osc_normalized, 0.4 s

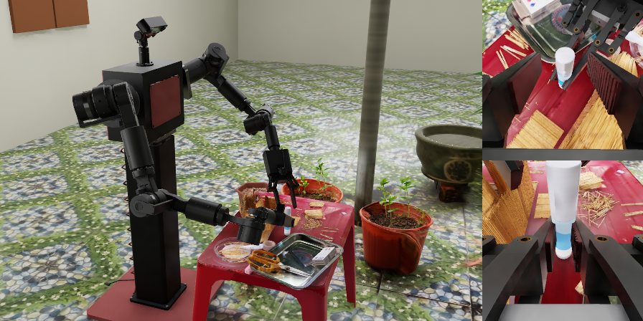R 537 -82 47, 4 86 -50, 100 -5 0, 14. L 529 -70 111, 39 -58 -71, -82 -57 1, 50. Camera 939 -1676 886, -32 88 -34, 94 34 0

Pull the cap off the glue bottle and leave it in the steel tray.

[0.002, 0.001, 0.000, 0.000, 0.000, 0.000, 0.84, 0.026, -0.037, -0.046, 0.003, 0.004, 0.004, 0.75]
